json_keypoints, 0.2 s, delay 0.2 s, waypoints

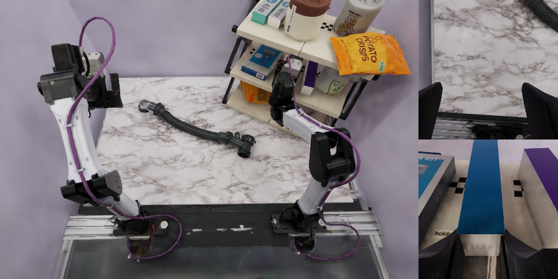R 535 -286 254, 90 -43 -3, -43 -90 2, 33. L 321 370 349, 61 4 -79, 7 -100 0, 85. Camera -156 39 940, 50 0 -87, -1 -100 0
{"right": {"points": [426.6, -234.4, 257.5, 546.5, -261.4, 253.7, 523.7, -309.7, 254.6]}, "left": {"points": [247.9, 364.6, 444.1, 325.2, 317.4, 349.4, 317.3, 422.5, 349.2]}}

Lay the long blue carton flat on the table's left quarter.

{"right": {"points": [357.6, -209.1, 266.0, 470.6, -250.6, 263.4, 462.1, -268.8, 263.5]}, "left": {"points": [248.9, 364.6, 444.2, 325.8, 317.7, 349.1, 318.1, 422.7, 349.4]}}
